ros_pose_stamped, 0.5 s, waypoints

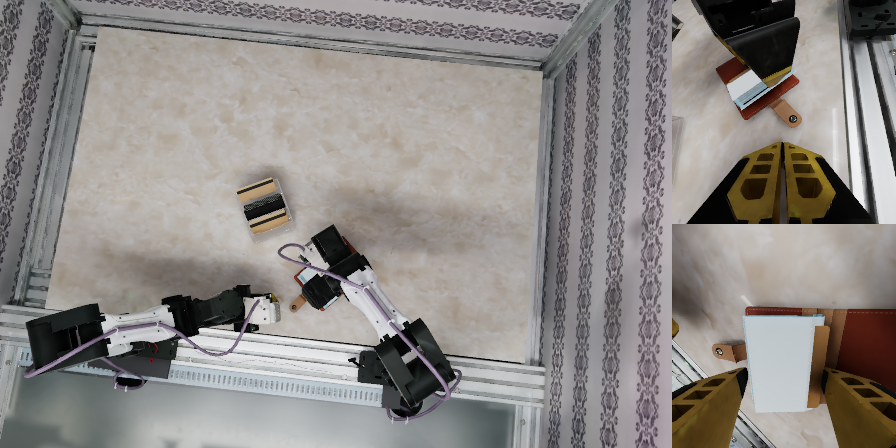R 171 -111 24, -8 27 -96, 73 -64 -24, 70. L 112 0 35, 23 -73 -64, -97 -18 -14, 0. Camera 55 -150 1451, 18 2 -98, 11 -99 0
right_pose: {position: {x: 0.1712, y: -0.1112, z: 0.0245}, orientation: {x: -0.906, y: -0.398, z: -0.019, w: 0.142}}
right_gripper: {position: 0.0700}
left_pose: {position: {x: 0.1118, y: -0.0001, z: 0.0351}, orientation: {x: 0.678, y: -0.601, z: 0.362, w: 0.218}}
left_gripper: {position: 0.0000}

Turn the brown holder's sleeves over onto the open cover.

right_pose: {position: {x: 0.1677, y: -0.1081, z: 0.0256}, orientation: {x: -0.904, y: -0.400, z: -0.012, w: 0.154}}
right_gripper: {position: 0.0675}
left_pose: {position: {x: 0.1118, y: -0.0001, z: 0.0351}, orientation: {x: 0.678, y: -0.601, z: 0.362, w: 0.219}}
